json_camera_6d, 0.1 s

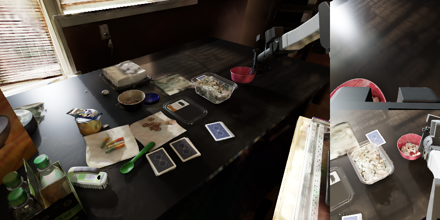R 431 -179 947, -8 7 99, 99 15 6, 7. Camera 480, -4 -81 -59
{"arm": {"position": [0.431, -0.179, 0.947], "rotation": [0.142, -0.986, 0.083, 0.987, 0.148, 0.065], "gripper": 0.007}}

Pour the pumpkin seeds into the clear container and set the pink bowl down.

{"arm": {"position": [0.415, -0.237, 0.903], "rotation": [0.152, -0.988, 0.015, 0.985, 0.152, 0.076], "gripper": 0.000}}
